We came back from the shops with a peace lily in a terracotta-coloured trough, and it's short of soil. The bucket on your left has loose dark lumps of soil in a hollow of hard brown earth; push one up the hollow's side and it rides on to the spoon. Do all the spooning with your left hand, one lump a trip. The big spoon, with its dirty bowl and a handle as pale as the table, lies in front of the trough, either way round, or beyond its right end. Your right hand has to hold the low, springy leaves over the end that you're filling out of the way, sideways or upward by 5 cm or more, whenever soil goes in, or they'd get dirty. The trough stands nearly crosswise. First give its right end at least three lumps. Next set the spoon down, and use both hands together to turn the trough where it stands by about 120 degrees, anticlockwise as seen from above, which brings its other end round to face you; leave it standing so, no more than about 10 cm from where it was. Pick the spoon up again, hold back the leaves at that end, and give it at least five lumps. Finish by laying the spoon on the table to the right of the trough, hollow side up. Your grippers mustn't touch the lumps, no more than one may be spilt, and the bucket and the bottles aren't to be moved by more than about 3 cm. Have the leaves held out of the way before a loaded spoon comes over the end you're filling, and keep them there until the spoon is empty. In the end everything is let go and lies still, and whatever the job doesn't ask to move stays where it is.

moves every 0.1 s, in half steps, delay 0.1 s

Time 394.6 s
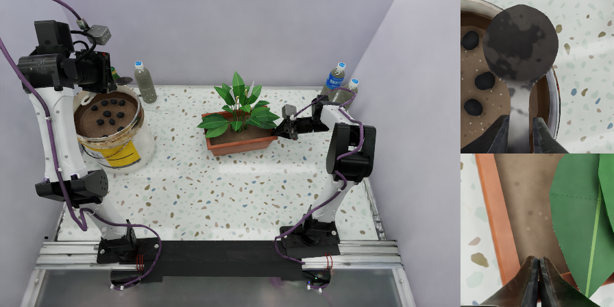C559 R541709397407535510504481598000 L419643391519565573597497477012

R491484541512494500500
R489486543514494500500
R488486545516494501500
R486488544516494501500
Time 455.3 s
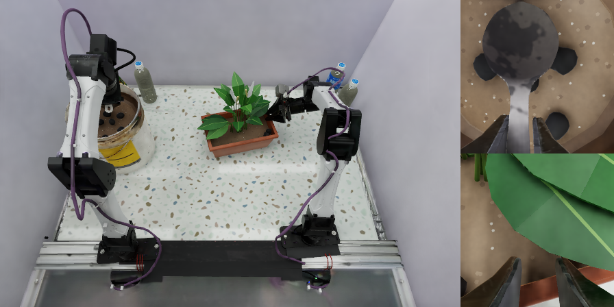C559 R537709417406533507502486599020 L407668393464581546593524529012

hold
hold
hold
hold
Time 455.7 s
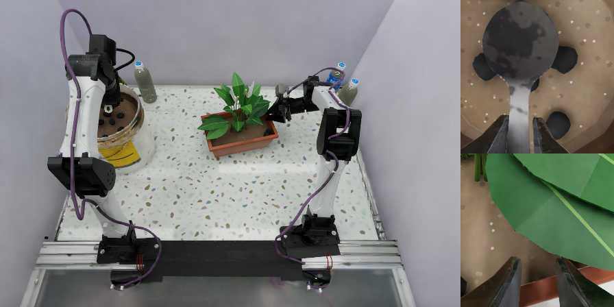C559 R537709417406533507502486599020 L407669393465582546593524528012

hold
L499506504498500500490
L498512510
L498512510
L498518512496500499490
L499522516494500499490
L499522518
L501520518
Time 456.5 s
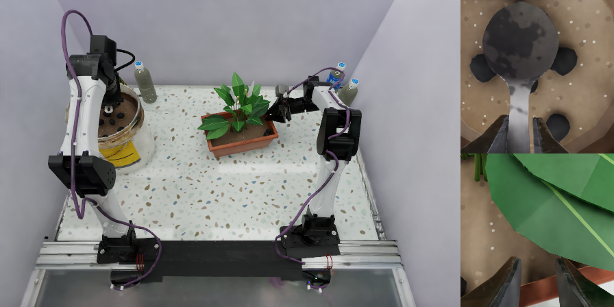C559 R537709417406533507502486599020 L406671393465583544593524527012

L499514516498500500490
L500508514
L499510516498500500490
L499508516
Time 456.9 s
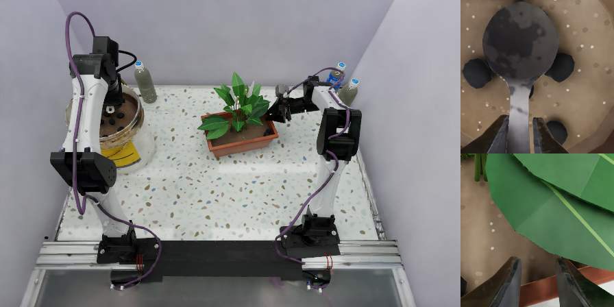C559 R537709417406533507502486599020 L406673394466584542593525527012

L500504514
L500498510
L501498508
L501498508
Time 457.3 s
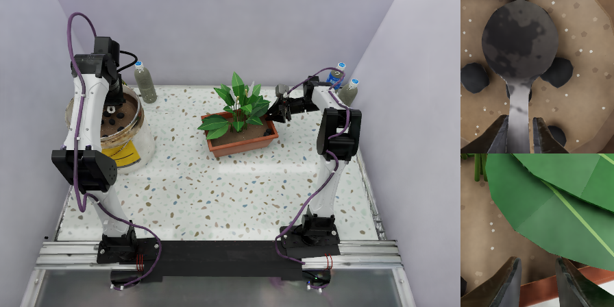C559 R537709417406533507502486599020 L406674395466584542593525526012

L501498508
L501498508
L499498504
hold
hold
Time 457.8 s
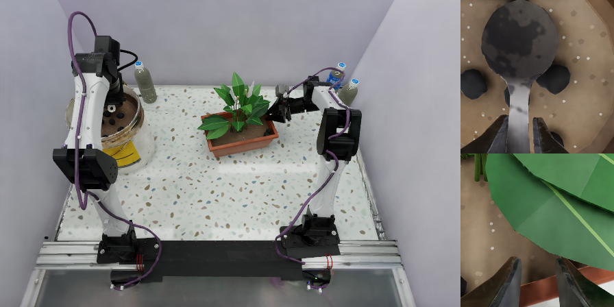C559 R537709417406533507502486599020 L406674396466584542593525527012

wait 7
L499498504
L498498512502500500490
L499498520
L498504526504500501490
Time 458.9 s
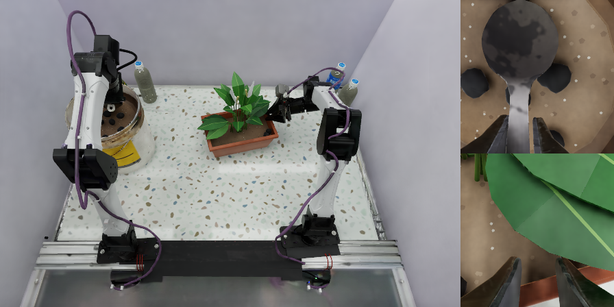C559 R537709417406533507502486599020 L406674396466584542593524527012

L500506526
L500506526
L500500526506500501490
L500498524506500501490
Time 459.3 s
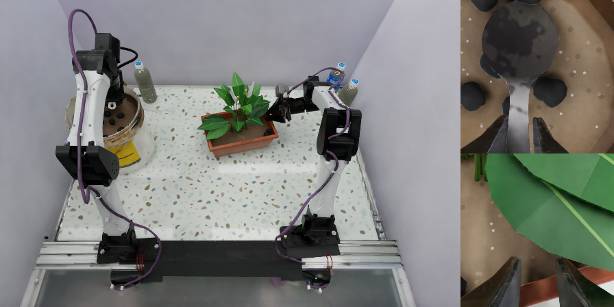C559 R537709417406533507502486599020 L406674400466584543593524527012

L499498518
L498496522508500501490
L500496522508500501490
L500496522506500501490
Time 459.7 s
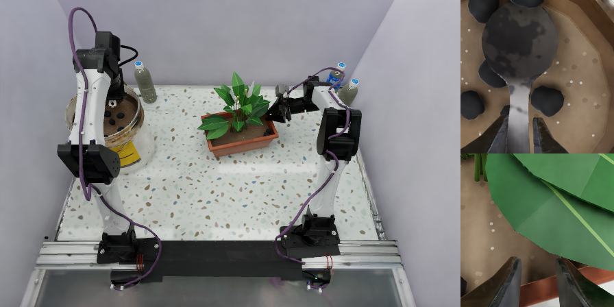C559 R537709417406533507502486599020 L406674401466583544593524527012

L498492522508500501490
L499490520508500501490
L500490512508500501490
L500486510508500501490
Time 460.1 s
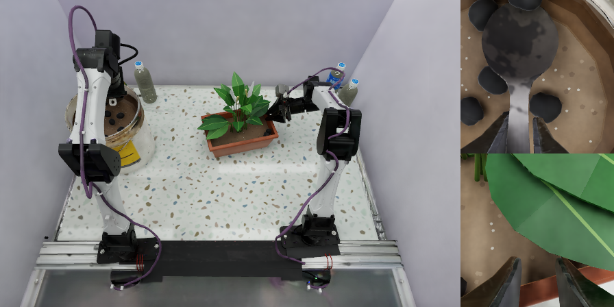C559 R537709417406533507502486599020 L406673403466583545593524528012

L500480512510500502490
L500474514514500502490
L500470514514500500490
L500472512514500502490
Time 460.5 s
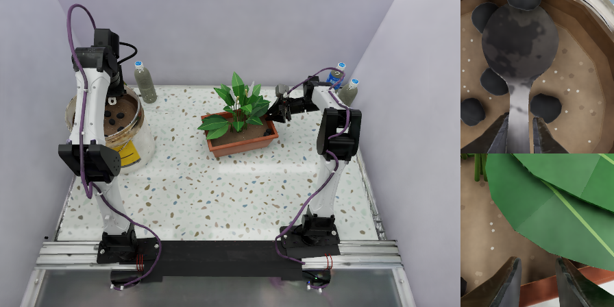C559 R537709417406533507502486599020 L406672403466582546593523528012

L500472512518500501490
L499478508518500501490
L499478504526498500490
L500472500533498499490
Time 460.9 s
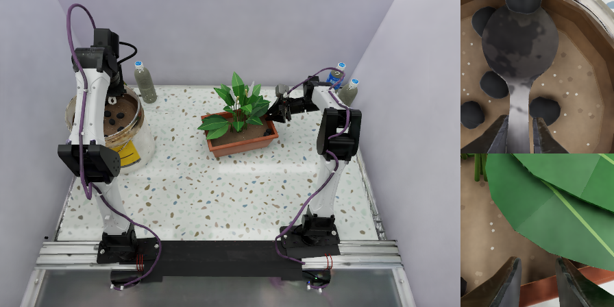C559 R537709417406533507502486599020 L406672403466581547593523528012

L500462502545498500490
L499456508555496497490
L500464514559496498490
L501474520562496496490
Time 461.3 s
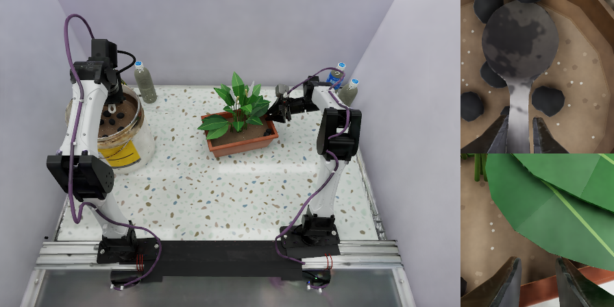C559 R537709417406533507502486599020 L406673399466576555593520531012

L501480529560496496490
L502482533558496496490
L502478535556496495490
R502504500 L502476533554496493490
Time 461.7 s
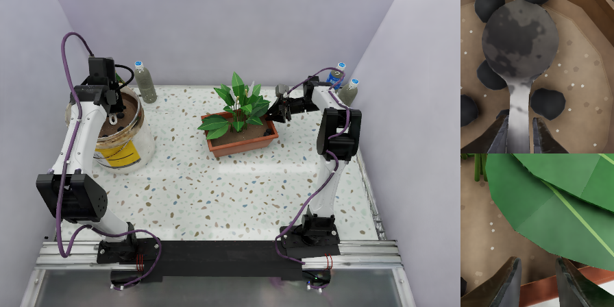C559 R537709417406533507502486599020 L406676397466567566593515534012

L503474529554496493490
L503472529554496493490
R502504500 L504468527548496494490
L505462527539496495490
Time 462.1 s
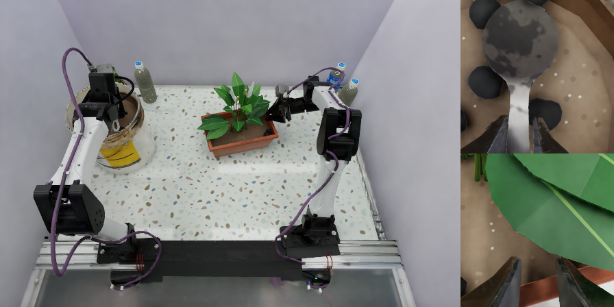C559 R537709417406533507502486599020 L406679397466558574593509536012

L504458527531498495490
L504460523527498496490
L503466519523498496490
L504468515521498495490
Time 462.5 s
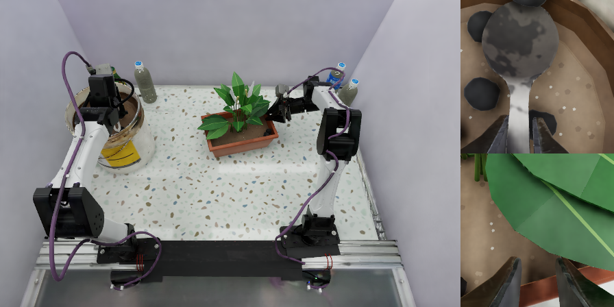C559 R537709417406533507502486599020 L406678399466553578593506537012

L504472513519498497490
L504476511517498497490
R502504500 L502482511513500498490
L503490509506500499490
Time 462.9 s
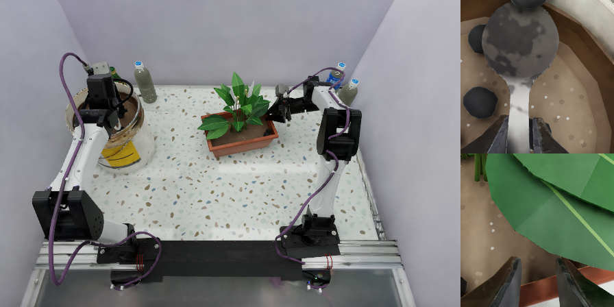C559 R537709417406533507502486599020 L406675400465548581592502538012

L501498506
hold
L502504500
L502506500
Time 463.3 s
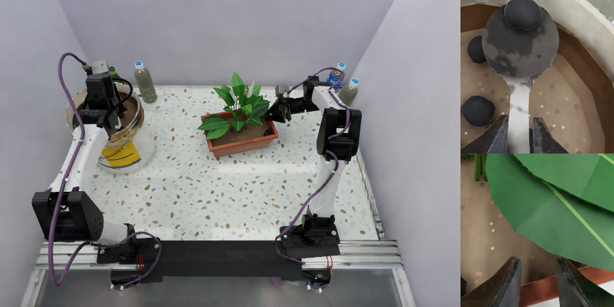C559 R537709417406533507502486599020 L406674401465545582592500539012

L502506500
L502506500
L500506500
L500504500
L500504500
L502504500
L502504500
L500504500
L500504500
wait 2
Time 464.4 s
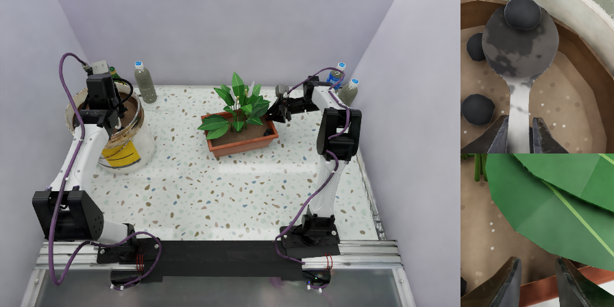C559 R537709417406533507502486599020 L406675401465547581592501539012

L500496500
L500494500
L500494500
L500482498506500503490
R502504500 L503470494510500504490
L504458490515500507490
L502444486519500507490
L503424480525500510490
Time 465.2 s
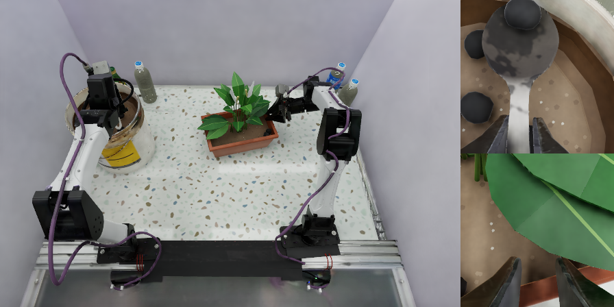C559 R537709417406533507502486599020 L407675401466547582593501538012

L500412476528498513490
L521424463528506513490
L539442450527516511490
L541466448521518510490
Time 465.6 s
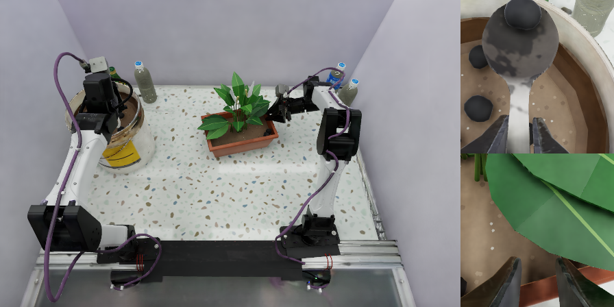C559 R537709417406533507502486599020 L410665397468537587594499535012

L548488443515524507490
L555500449511530506490
L561512452509532506490
L572512447509536506490
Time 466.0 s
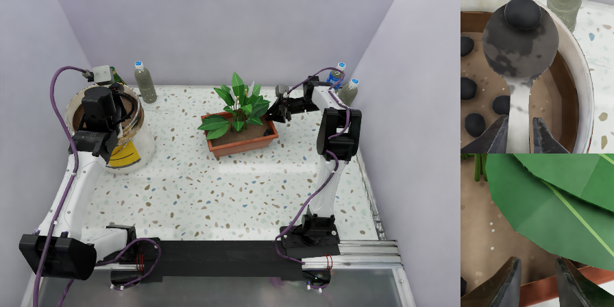C559 R537709417406533507502486599020 L417661388477530593597499524012

L574510446510538504490
L569508451510536504490
L571512451510534504490
L573520452508534503490
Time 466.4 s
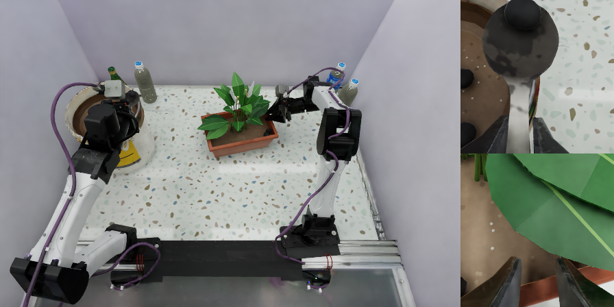C559 R537709417406533507502486599020 L428661379494526596600498507012

L571526455507532505490
L570528459505530505490
L573528462507530505490
L570528467506526503490
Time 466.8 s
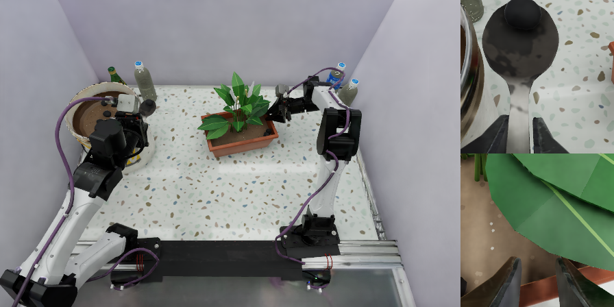C559 R537709417406533507502486599020 L440663372511524597599499489012

L570532471506522503490
L565530475508518503490
L562528480508514501490
L566532483508514501490
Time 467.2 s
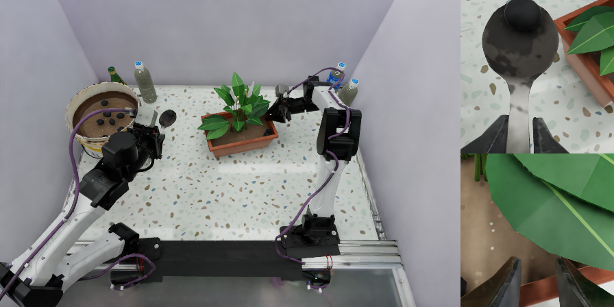C559 R537709417406533507502486599020 L454668365527524593596500472012

L565530487506510499490
L564530491506508499490
L568536493504508499490
L570540494502506498490
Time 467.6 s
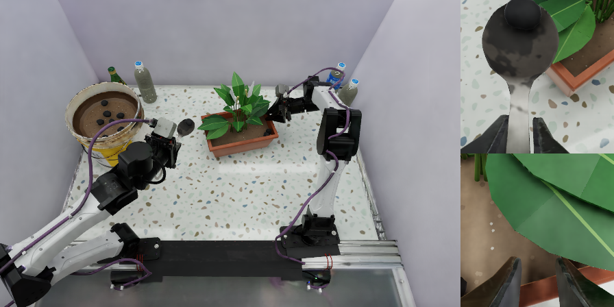C559 R537709417406533507502486599020 L466672361538523590592502461012

L568540495503506496490
L572540494503506494490
L572540494503506494490
L570536494503506494490
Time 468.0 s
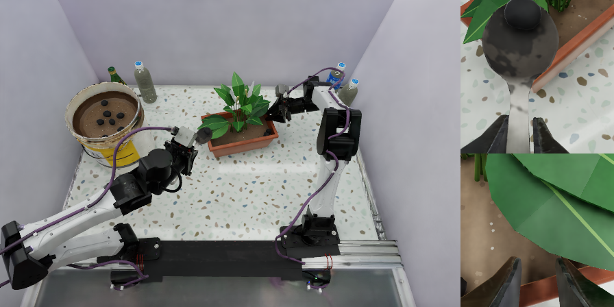C559 R537709417406533507502486599020 L478678359545525586588504453012

L572536492503508494490
L574536492503508492490
L572536492503508492490
L574538496501506494490
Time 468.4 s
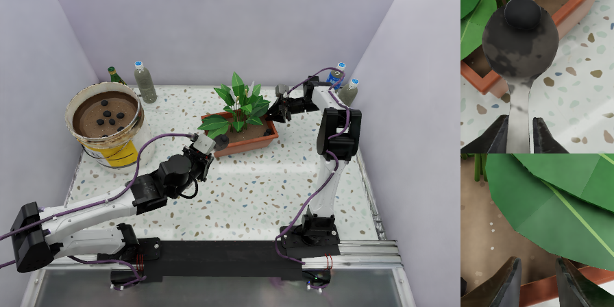C559 R537709417406533507502486599020 L491683356551526582584504446012

L575536499501506494490
L575532503501504494490
L575518525503496496490
L575498545504488499490
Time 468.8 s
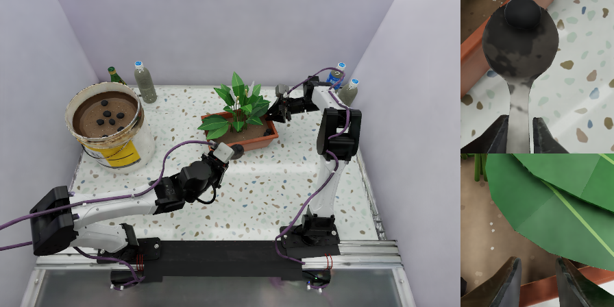C559 R537709417406533507502486599020 L502694355555531577580506440012

L574482565506480499490
L550476551507482495490
L528482560506476501490
L514488571503470507490
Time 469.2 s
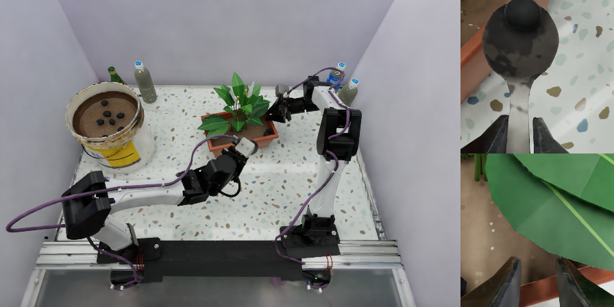C559 R537709417406533507502486599020 L514695361551533579582509443012

L516488582502466511490
L510498593501464518490
L496512593498462526490
L489516579498466526490
